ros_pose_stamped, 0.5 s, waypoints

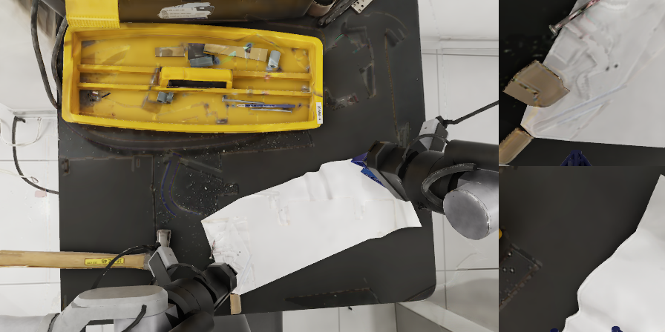R 350 -294 97, 26 23 -94, -59 -73 -34, 30. L 134 -47 64, 8 -41 -91, 75 -58 32, 0. Camera 302 4 847, 6 -11 -99, 0 -99 11
right_pose: {position: {x: 0.3501, y: -0.2939, z: 0.0970}, orientation: {x: -0.926, y: 0.335, z: -0.083, w: 0.155}}
right_gripper: {position: 0.0300}
left_pose: {position: {x: 0.1342, y: -0.0469, z: 0.0639}, orientation: {x: 0.887, y: 0.409, z: -0.052, w: 0.206}}
left_gripper: {position: 0.0000}

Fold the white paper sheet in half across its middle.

right_pose: {position: {x: 0.3009, y: -0.3704, z: 0.0984}, orientation: {x: -0.964, y: 0.158, z: -0.083, w: 0.195}}
right_gripper: {position: 0.0309}
left_pose: {position: {x: 0.1291, y: -0.0800, z: 0.0582}, orientation: {x: 0.905, y: 0.344, z: -0.065, w: 0.240}}
